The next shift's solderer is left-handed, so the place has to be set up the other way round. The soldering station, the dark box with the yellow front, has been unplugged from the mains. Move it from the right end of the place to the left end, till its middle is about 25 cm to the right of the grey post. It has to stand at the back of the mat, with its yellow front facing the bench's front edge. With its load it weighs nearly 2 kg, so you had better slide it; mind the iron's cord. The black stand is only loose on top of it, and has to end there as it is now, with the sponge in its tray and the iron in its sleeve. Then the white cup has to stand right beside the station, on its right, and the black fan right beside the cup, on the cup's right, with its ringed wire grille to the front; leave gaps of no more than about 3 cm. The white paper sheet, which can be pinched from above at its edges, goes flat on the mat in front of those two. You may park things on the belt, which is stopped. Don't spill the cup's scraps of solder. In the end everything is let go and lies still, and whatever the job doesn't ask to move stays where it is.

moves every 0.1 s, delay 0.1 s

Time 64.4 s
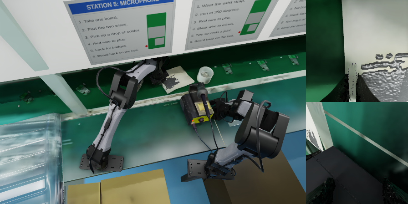C562 R567699350445567550516568428051 L513711396525596510587473542009

R442494476494494518500 L499503499
R443495476494493517500 L498503499
R444494475494493516500 L499503499
R445495475494493515500 L499503499
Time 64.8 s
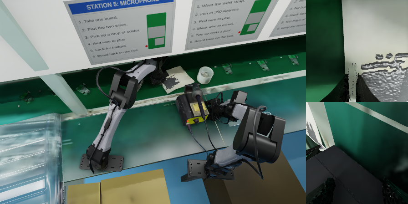C562 R561699349444566550516568429051 L513711396525596510587473542009

R446495475494493515500 L499503499
R447495475495492515500 L498503499
R448495476495492515500 L498503499
R449495476495492514500 L499503499
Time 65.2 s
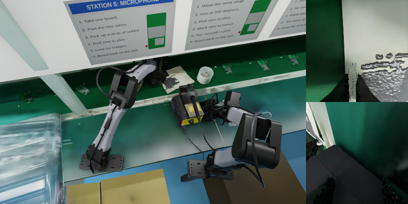C562 R554698348443566550516568429051 L513711396525596510587473542009

R448495475495491514500 L499503499
R500500500500500500500 L499503499
R500500500500500500500 L499503499
L498503499
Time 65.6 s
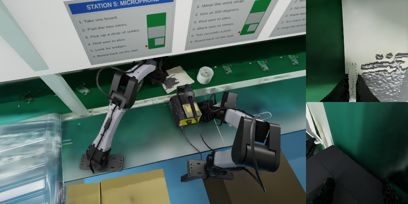C562 R552699347444567549516567427051 L513711396525596510587473542009

R498499500 L499503499
R499497502 L499503499
R499498502 L499503499
R494496502506498502494 L498503499
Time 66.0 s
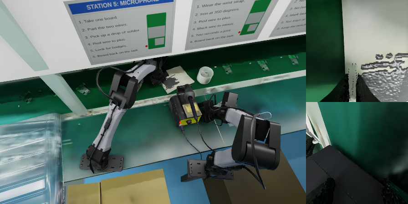C562 R553699346443567548516566427051 L513711396525596510587473542009

R489494503511497505494 L498503499
R485493503515497507500 L499503499
R480491504519496508500 L498503499
R475489498514494511500 L498503499
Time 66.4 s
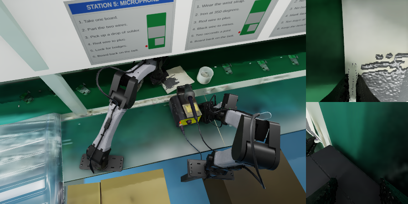C562 R553700346443564552515570430046 L513711396525596510587473542009

R469488492508491513500 L499503499
R468487489504489514500 L499503499
R466487487503488515500 L498503499
R463487486502488515500 L498503499
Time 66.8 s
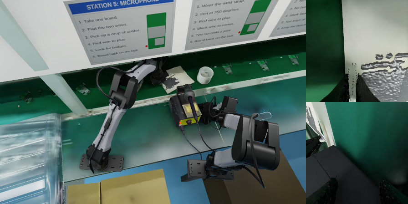C562 R552700347443560556514574435046 L513711396525596510587473542009

R460487484502488515500 L499503499
R457487484502487515500 L499503499
R456486483502487515500 L499503499
R456486483502488514500 L499503499
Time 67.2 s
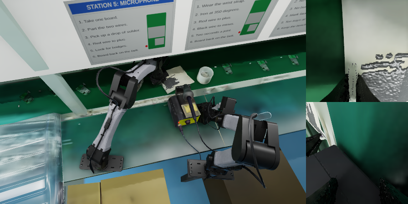C562 R550700347441559556514575436046 L513711396525596510587473542009

R455486483502488513500 L498503499
R454486482502488512500 L498503499
R453485482502488511500 L499503499
R454486482502489511500 L499503499
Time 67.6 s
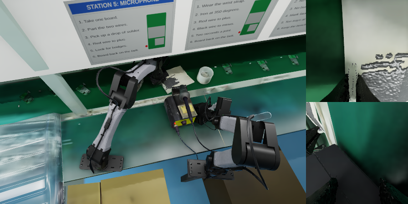C562 R545700346440558554515575436045 L513711396525596510587473542009

R455486482503489510500 L499503499
R455485483503489510500 L499503499
R455484483504488510500 L498503499
R455484484504488510500 L498504499
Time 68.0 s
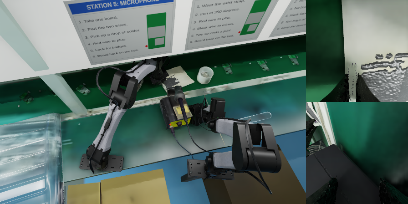C562 R539700345440559554515575435045 L513711396525596510587473542009

R455483485505488510500 L499504499
R456483485505489510500 L498503499
R457482486505489509500 L499503499
R457481486506489509500 L498503499
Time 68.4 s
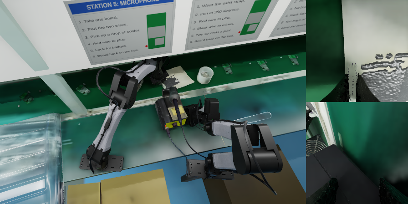C562 R533700343439559553516575436045 L513711396525596510587473542009

R457481487506489509500 L498503499
R457480487506489510500 L499503499
R456479487507489510500 L498503499
R455478487507489511500 L498503499
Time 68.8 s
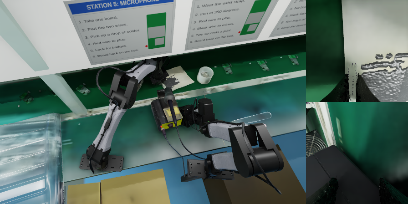C562 R528700343439560553518575436045 L513711396525596510587473542009

R500500500500500500500 L499503499
R500500500500500500500 L499503499
R504499500 L499503499
L499503499
